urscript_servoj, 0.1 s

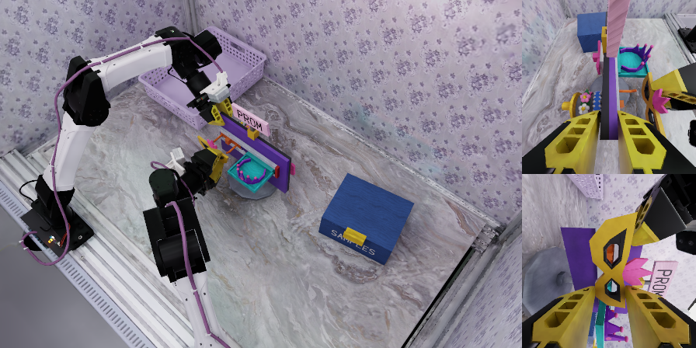R joints 62 125 61 64 61 -92, 358 59 134, 100 2 -1, 1 4 100, 37. L joints -9 129 122 -75 50 77, 441 116 174, 0 -77 -64, -100 -1 2, 18. Camera -68 -481 1057, 42 38 -82, 67 -74 -1
servoj([1.0883, 2.1900, 1.0715, 1.1120, 1.0662, -1.6126]) # right
rq_move(155) # right
servoj([-0.1591, 2.2429, 2.1350, -1.3098, 0.8742, 1.3522]) # left
rq_move(205) # left

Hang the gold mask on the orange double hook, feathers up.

servoj([1.0796, 2.2308, 1.0717, 1.1997, 1.0495, -1.6150]) # right
rq_move(166) # right
rq_move(206) # left
